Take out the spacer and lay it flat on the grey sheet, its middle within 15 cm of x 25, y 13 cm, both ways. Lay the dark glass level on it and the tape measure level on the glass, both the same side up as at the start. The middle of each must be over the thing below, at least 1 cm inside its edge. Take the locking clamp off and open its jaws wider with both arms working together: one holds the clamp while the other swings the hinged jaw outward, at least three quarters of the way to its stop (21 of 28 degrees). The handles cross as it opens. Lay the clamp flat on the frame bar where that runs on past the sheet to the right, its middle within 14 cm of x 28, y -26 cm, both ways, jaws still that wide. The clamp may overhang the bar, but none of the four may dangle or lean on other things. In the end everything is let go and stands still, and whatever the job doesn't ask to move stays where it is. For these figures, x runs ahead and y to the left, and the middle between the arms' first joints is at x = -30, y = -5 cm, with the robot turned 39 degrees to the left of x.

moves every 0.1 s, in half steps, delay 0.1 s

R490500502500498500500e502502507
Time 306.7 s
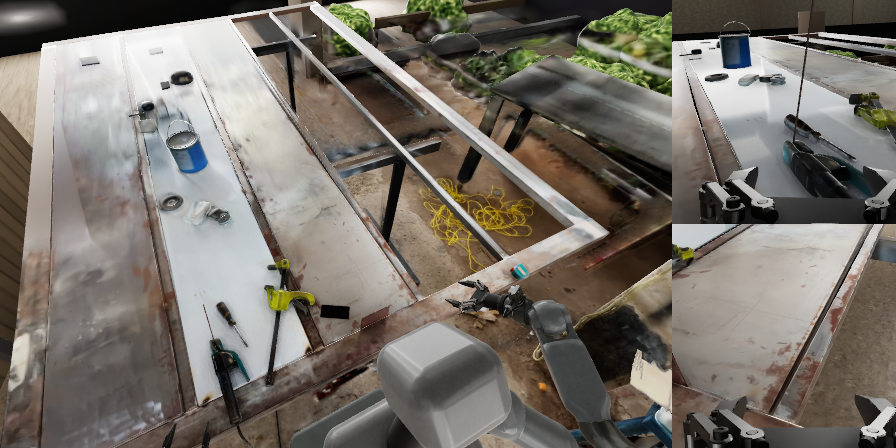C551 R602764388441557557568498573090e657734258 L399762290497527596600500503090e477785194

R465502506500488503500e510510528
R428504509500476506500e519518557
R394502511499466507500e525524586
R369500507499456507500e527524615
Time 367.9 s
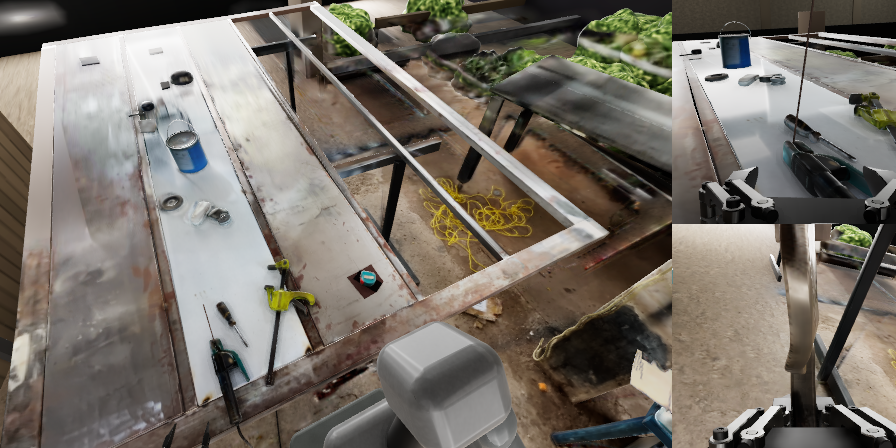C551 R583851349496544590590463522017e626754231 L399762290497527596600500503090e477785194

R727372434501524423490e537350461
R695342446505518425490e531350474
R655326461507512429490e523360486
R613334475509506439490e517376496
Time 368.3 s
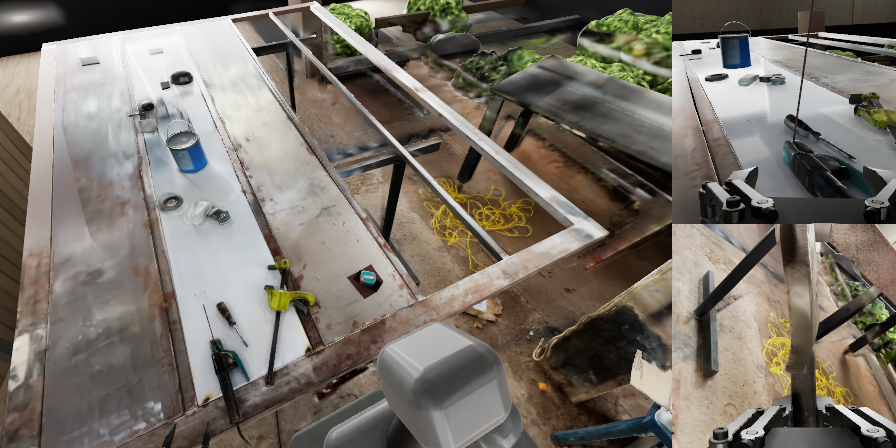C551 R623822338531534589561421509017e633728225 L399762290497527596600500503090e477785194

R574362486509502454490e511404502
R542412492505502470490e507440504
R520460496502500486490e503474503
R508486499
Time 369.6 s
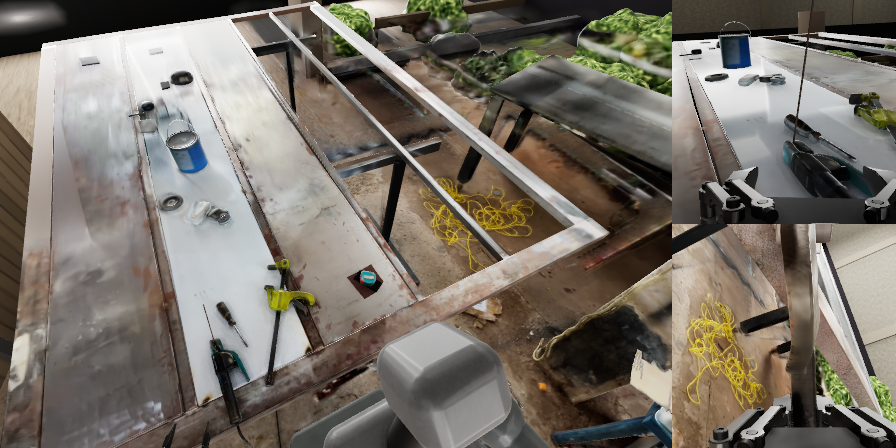C551 R632803338536522591542409506017e637715227 L399762290497527596600500503090e477785194

R361442663524428497490e569546567
R291406697532400488490e593562601
R242386677537386474490e599568633
R336420598526432483490e561544588
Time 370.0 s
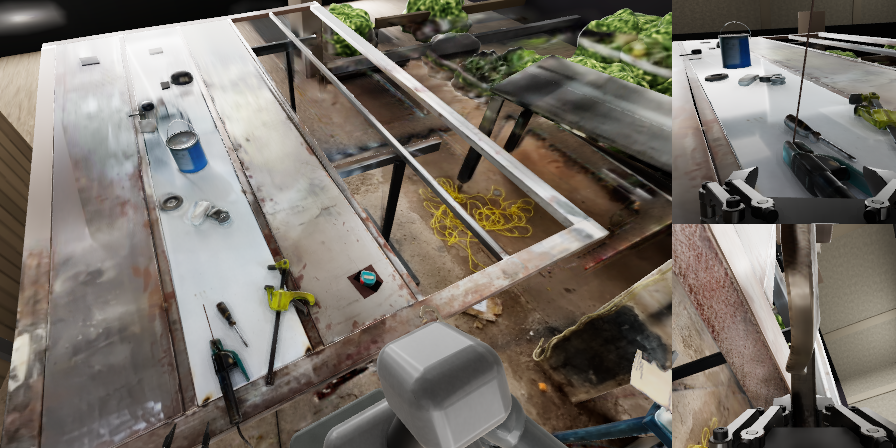C551 R595789372474505596526404512017e649722241 L399762290497527596600500503090e477785194

R334422567527432473490e553538600
R295432551532412451490e558540631
R290412538545410443490e556538651
R351434523541436451490e536524628
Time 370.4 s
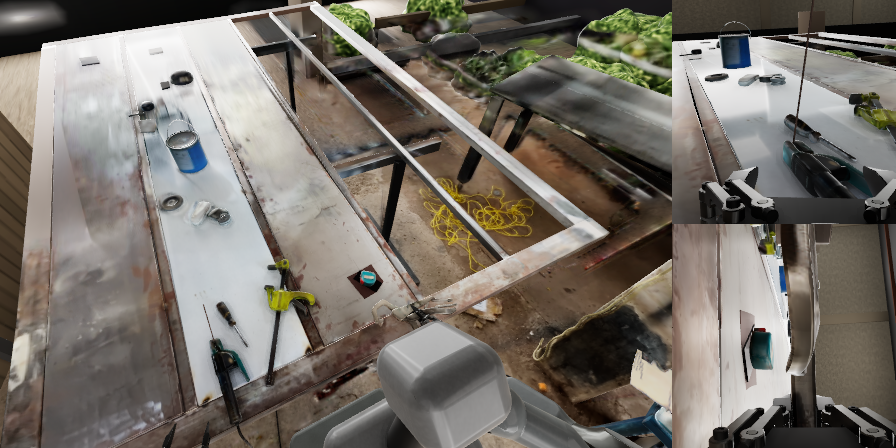C551 R558775382427503568492400496017e660729263 L399762290497527596600500503090e477785194

R416462514527464470490e519512584
R467478511512488489490e507506538
R492492506
R500496506
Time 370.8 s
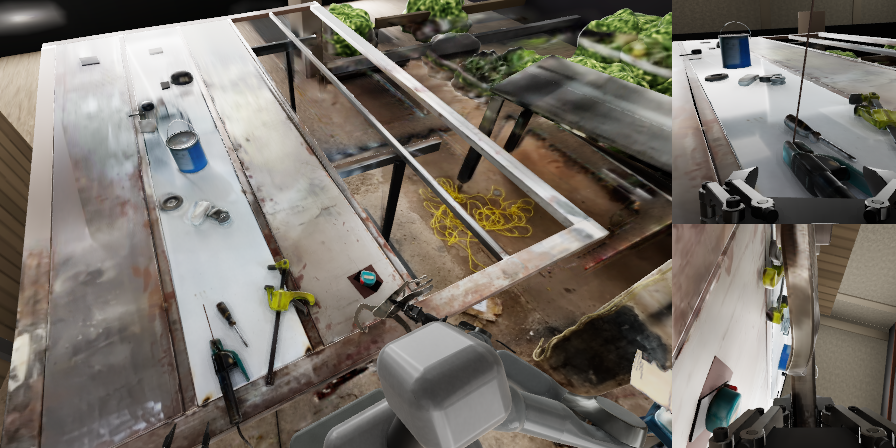C551 R548771383417506556481404482017e664732276 L399762290497527596600500503090e477785194

R500496506
R500496506
R500496506
R500496503
hold
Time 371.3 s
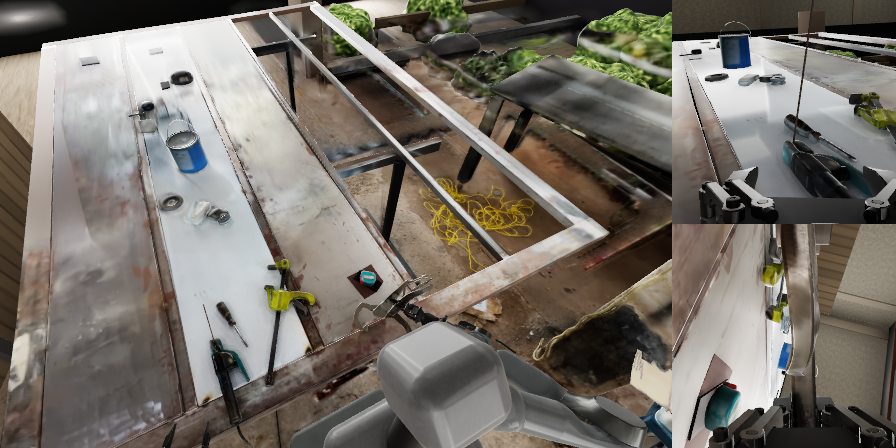C551 R548770384418506557481403482017e664732276 L399762290497527596600500503090e477785194

hold
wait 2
L500498503e494498498
L502492507496506504500e481490491
L504482514492512509500e459478480
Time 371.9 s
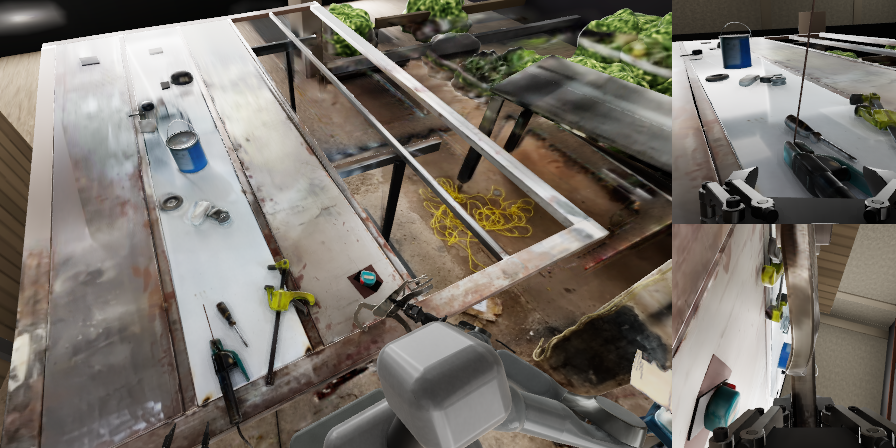C551 R548770384418506557481403482017e664732276 L399762290498528596600501501090e474783193

L507476522489516512500e442466472
L513472530485522514500e426456469
L519470539483526517500e410442469
L527470545480530520500e399430472
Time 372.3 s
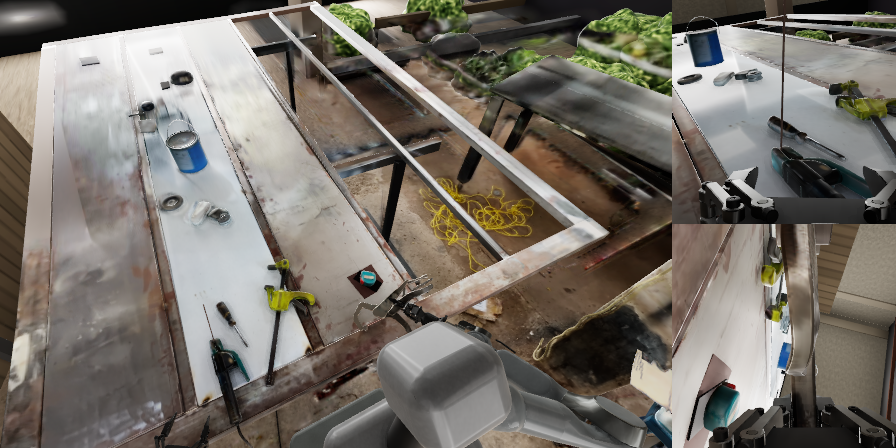C551 R548770384418506557481403482017e664732276 L402755297509537592598511486090e459774188

L534474549477534520500e391416478
L544476555474538520500e385404489
L554484556473538519500e385396503
L564494554473540519500e389392517
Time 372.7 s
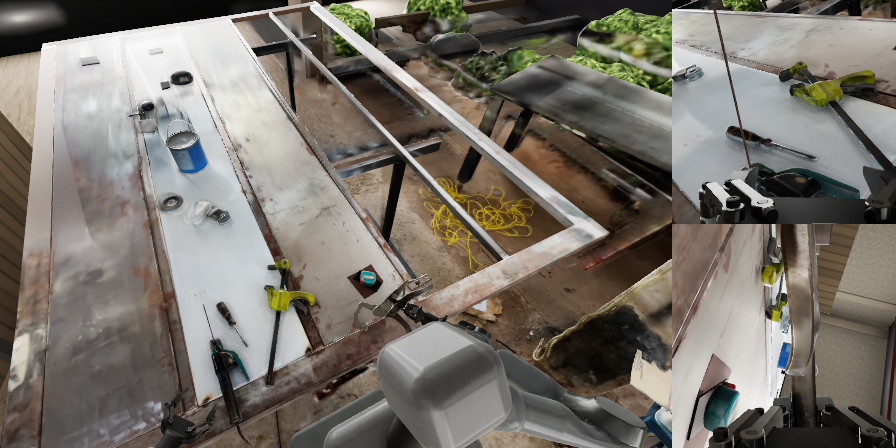C551 R548770384418506557481403482017e664732276 L411750308525555580588520458090e437756186

L571502552470542519500e394388532
L577510549470542519500e399386547
L580518542471542514500e412388561
L583524533471540514500e423396568
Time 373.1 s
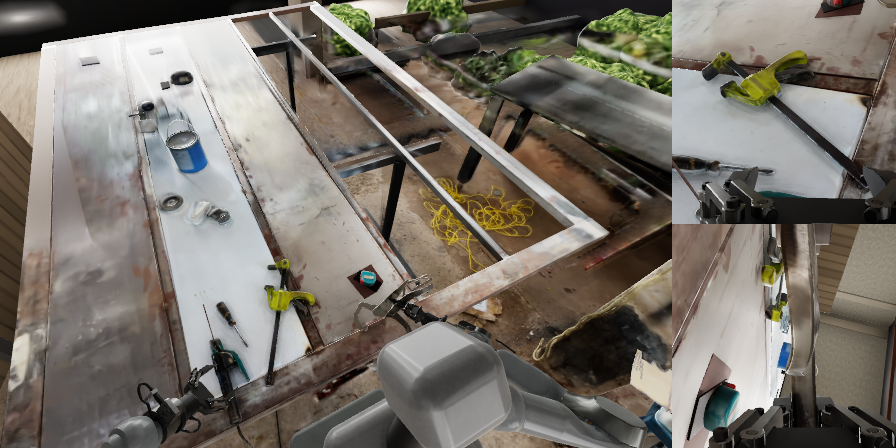C551 R548770384418506557481403482017e664732276 L427751318538574556568519430090e416733195

L578528526472536513500e435404576
L576530519474534512500e448414580
L569530513478530510500e459428579
L560526508481526507500e469440571
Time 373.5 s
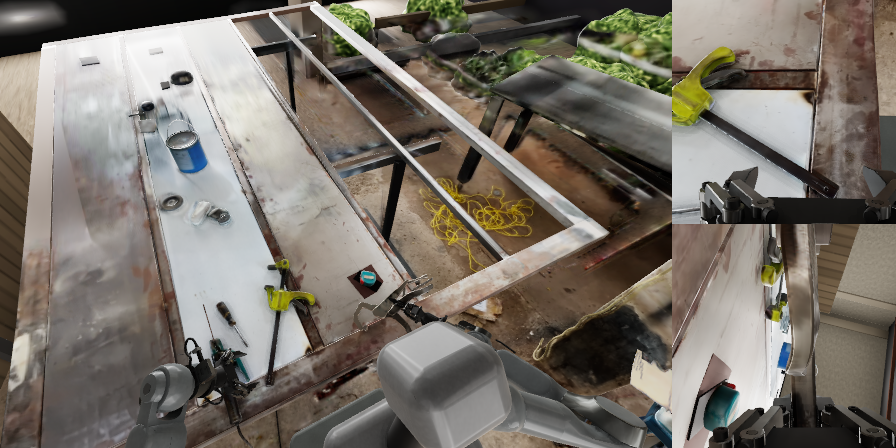C551 R548770384418506557481403482017e664732276 L440757322541584534550511414090e405717208

L546522503483522507500e478452561
L533516502489516506500e486466546
L520510499493508502500e493482526
L510504498e498494509
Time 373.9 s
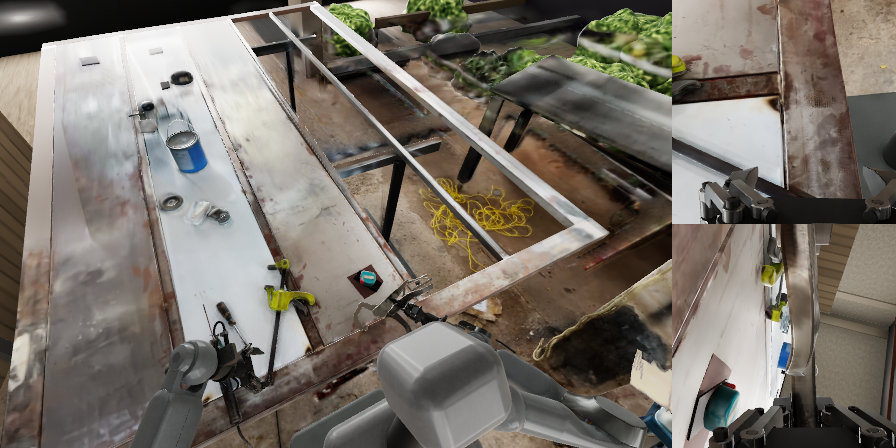C551 R548770384418506557481403482017e664732276 L450761322541589519536503407090e401707220

hold
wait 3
L506498508500502500500e498494509
L521490527504504498500e495480527
L541480553507506498500e492462552
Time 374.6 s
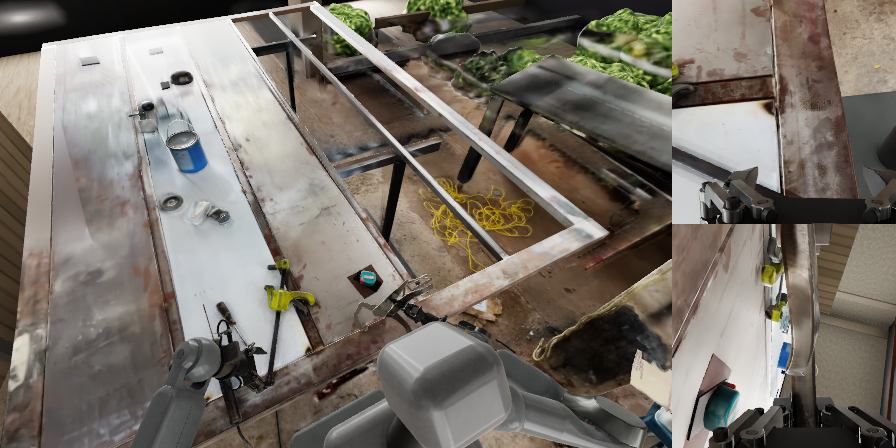C551 R548770384418506557481403482017e664732276 L452760325543588519535504406090e400704225

L564472573510508498500e492446576
L586468590513510498500e496432598
L608470595511510496500e507424616
L625474597508510497500e521418631
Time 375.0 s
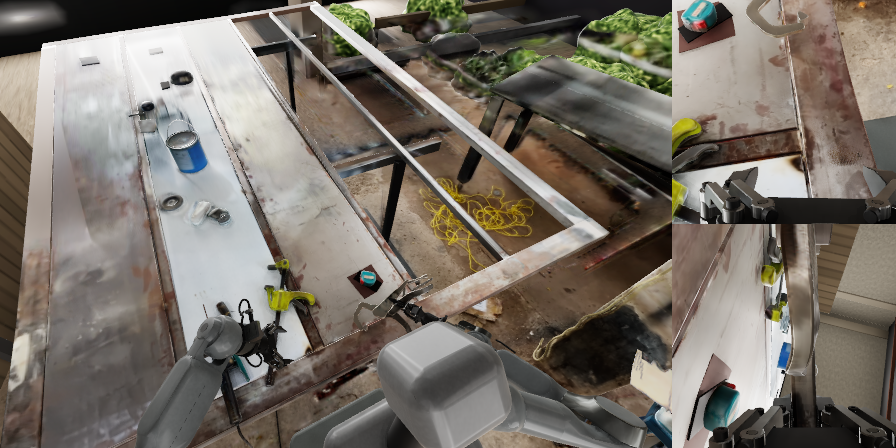C551 R548770384418506557481403482017e664732276 L471754342547585523529510405090e401692243

L637482592508508497500e537418637
L645492583507504498500e551424636
L646504571503504500500e565430632
L641512558503502500500e575440623
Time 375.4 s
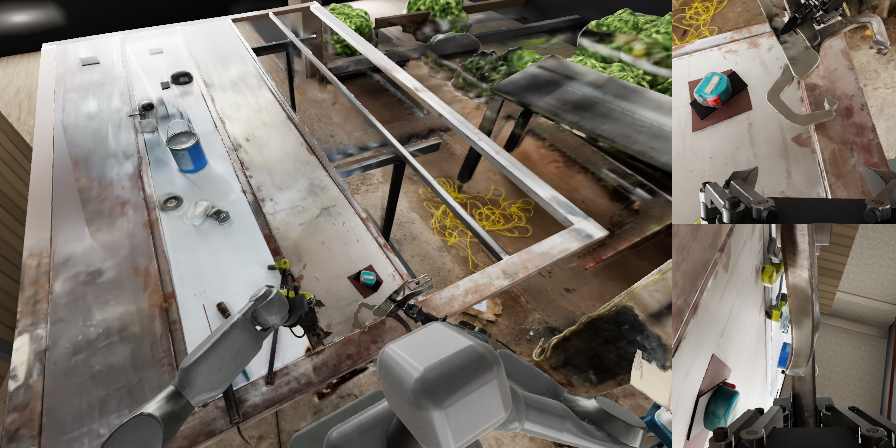C551 R548770384418506557481403482017e664732276 L498751358550583525526514404090e408678266

L629522547e580450608
L612530533500498503500e578460593
L591528524499496504500e571472574
L565524515e556482552
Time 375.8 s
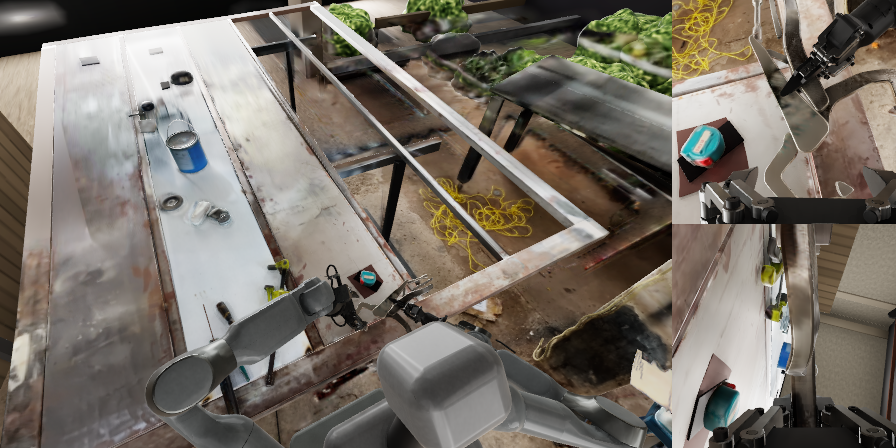C551 R548770384418506557481403482017e664732276 L527757367549583526527514405090e424668289

L535514509e533490529
L510506506e512496511
L500500506
L499498504
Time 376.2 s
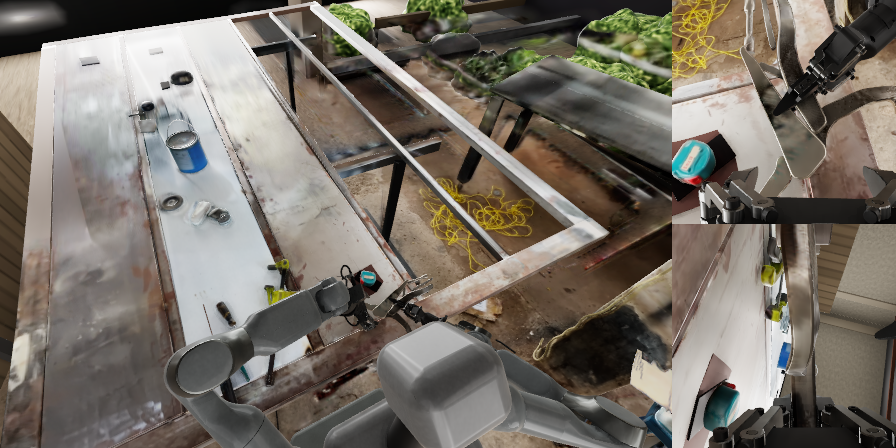C551 R548770384418506557481403482017e664732276 L531758368548584526527514405090e431667296

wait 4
L518536519500498503500e515520535
L557606545503498503500e540568594
L573626538e546586605
L542572510e525552554
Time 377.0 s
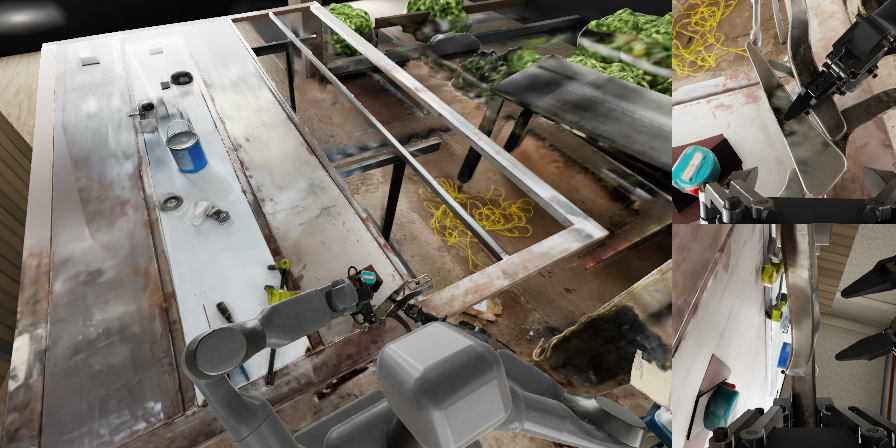C551 R548770384418506557481403482017e664732276 L540775374547584528528516405090e434673304

L509512508
L499496507
hold
hold
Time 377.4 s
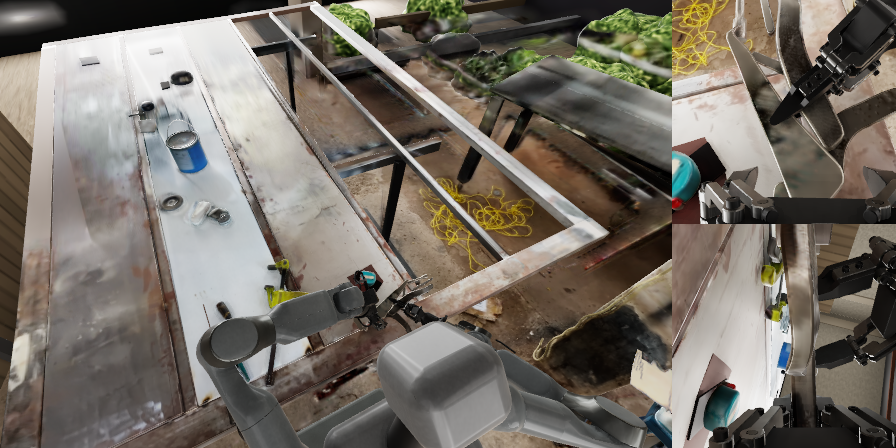C551 R548770384418506557481403482017e664732276 L541776375547584528528515405090e437678309

hold
L499500501500502500460
L499500501500500500460
L499500499500500500460
L500502497500500500460
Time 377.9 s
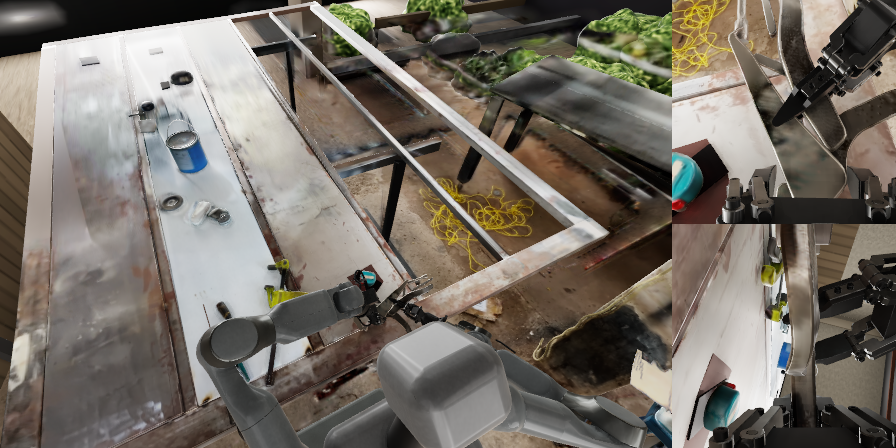C551 R548770384418506557481403482017e664732276 L541776375547584527528516405054e437678309

L499500501500500500460
L499500501500500500460
L499500501500500500460
hold
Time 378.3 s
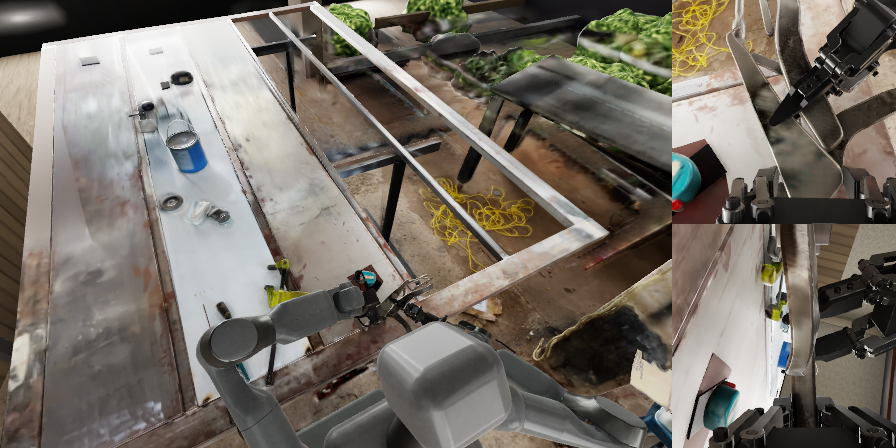C551 R548770384418506557481403482017e664732276 L541776375547584527527516405054e437678309

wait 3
R500502500500500500529
R500502500500500500529
R500502500500500500523
R506512502499500499507 L506494500
R506512502 L507492501
